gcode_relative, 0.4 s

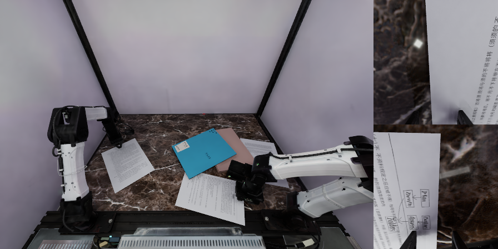R 81 -248 20, -2 -2 -100, -25 -97 2, 36. L 414 439 13, -2 0 -100, -80 -59 1, 38. Camera -165 3 675, 76 0 -65, 0 -100 -1

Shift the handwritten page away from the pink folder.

T1 G91 G1 X-0.1 Y0.0 Z-7.4 A0.0 B0.0 C0.0 S35.7
T2 G91 G1 X0.0 Y0.0 Z0.0 A0.0 B0.0 C0.0 S36.3
